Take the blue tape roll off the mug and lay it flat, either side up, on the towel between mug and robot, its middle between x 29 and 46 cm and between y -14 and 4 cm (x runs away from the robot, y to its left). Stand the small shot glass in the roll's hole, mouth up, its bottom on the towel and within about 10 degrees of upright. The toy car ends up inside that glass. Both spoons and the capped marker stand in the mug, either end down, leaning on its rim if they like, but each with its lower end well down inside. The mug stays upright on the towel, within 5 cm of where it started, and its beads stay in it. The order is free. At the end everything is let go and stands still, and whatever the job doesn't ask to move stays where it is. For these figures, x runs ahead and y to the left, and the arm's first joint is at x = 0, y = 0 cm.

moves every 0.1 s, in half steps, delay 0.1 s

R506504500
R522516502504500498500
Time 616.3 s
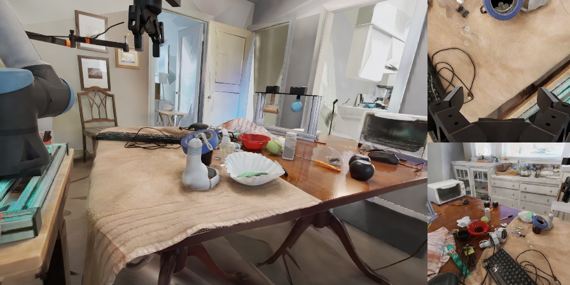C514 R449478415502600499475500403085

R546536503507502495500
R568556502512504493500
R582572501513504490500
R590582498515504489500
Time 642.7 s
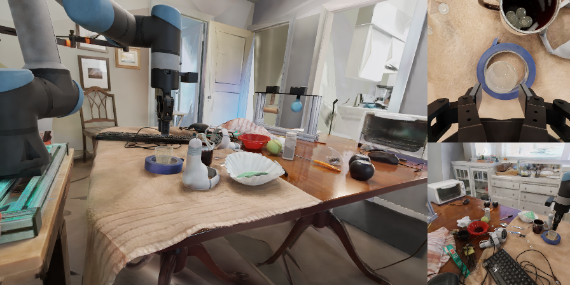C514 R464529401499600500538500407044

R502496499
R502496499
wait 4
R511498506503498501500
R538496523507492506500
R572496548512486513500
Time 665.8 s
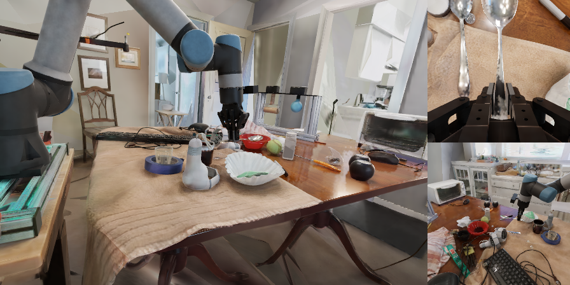C514 R518535426515599502561492421013

R504494500
R504494500
R503496501
R503496501
hold
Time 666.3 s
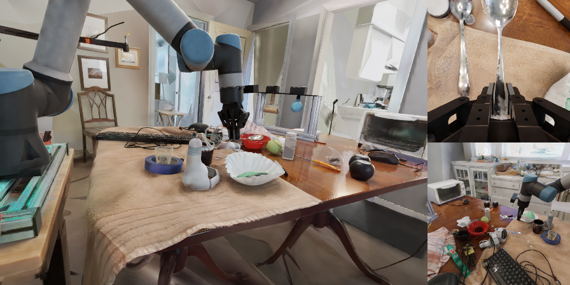C514 R518535426516599502561492421013

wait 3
R499500498498500501490
R496500495497502503490
R489500489493502509490
R482498482491504515490
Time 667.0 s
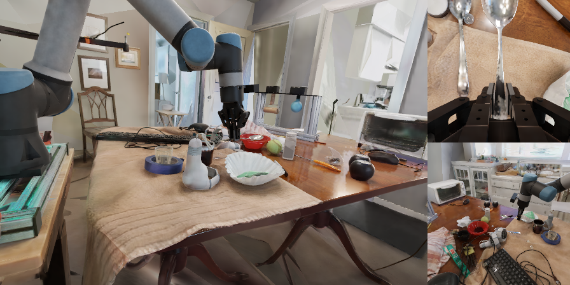C514 R518535425515599501561492421013

R475494476489504520490
R469490472486506523490
R464486465483506527490
R458478461480506530490
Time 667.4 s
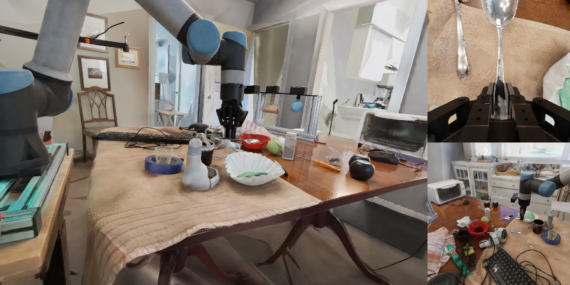C514 R513533421502600493560493420013

R452470457478506531490
R449462454477504533490
R444454454475502534490
R442444453473502535490
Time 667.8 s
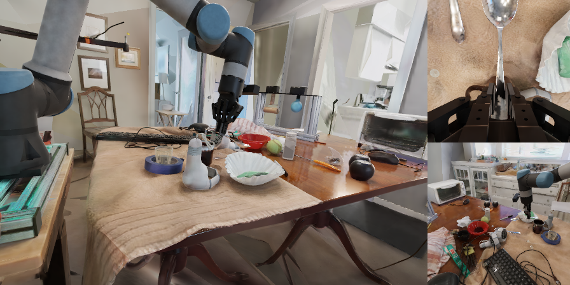C514 R504528413481596480558494419013

R439436451473500535490
R441428451473498535490
R444422454475496534490
R448418457476496531490
